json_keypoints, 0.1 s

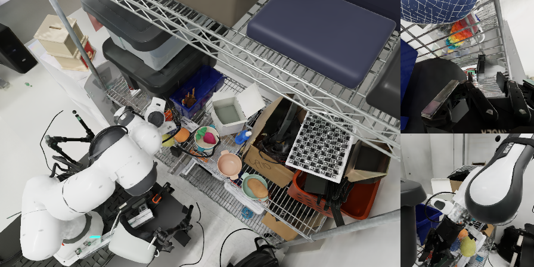R 583 228 57, 25 56 -79, -94 35 -6, 49. Camera 238 -465 1251, 32 31 -89, 67 -74 -2
{"arm": {"points": [552.6, 161.1, 152.3, 615.2, 216.0, 59.3, 550.9, 239.7, 55.4]}}

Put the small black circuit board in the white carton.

{"arm": {"points": [562.7, 171.9, 130.7, 626.0, 229.4, 39.9, 561.8, 252.5, 35.4]}}
